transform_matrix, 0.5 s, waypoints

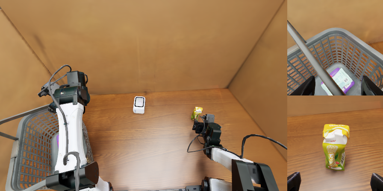R 359 -326 133, 90 -20 -39, -21 -98 1, 80. L 318 442 419, 18 88 -45, 97 -25 -9, 49. Camera -40 59 851, 67 -2 -74, -5 -100 -2
right matrix: 0.382 -0.213 0.899 0.359 -0.078 -0.977 -0.198 -0.326 0.921 0.006 -0.390 0.133; gripper: 0.080
left matrix: 0.186 0.965 0.185 0.318 0.414 -0.247 0.876 0.442 0.891 -0.087 -0.445 0.419; gripper: 0.049

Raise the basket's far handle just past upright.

left matrix: 0.091 0.972 0.217 0.319 0.336 -0.236 0.912 0.441 0.937 -0.010 -0.348 0.433; gripper: 0.050
